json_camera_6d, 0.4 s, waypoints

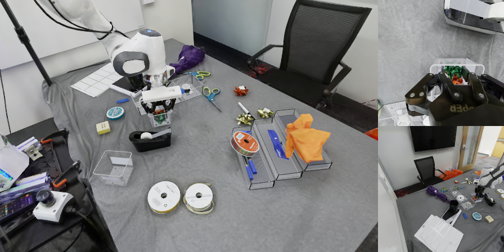R -120 -42 931, 1 74 68, -97 17 -16, 45. Camera 633, -7 -73 -67
{"arm": {"position": [-0.120, -0.042, 0.931], "rotation": [0.230, 0.656, -0.719, -0.973, 0.165, -0.161], "gripper": 0.045}}

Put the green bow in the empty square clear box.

{"arm": {"position": [-0.124, -0.040, 0.930], "rotation": [0.233, 0.656, -0.718, -0.972, 0.167, -0.163], "gripper": 0.028}}
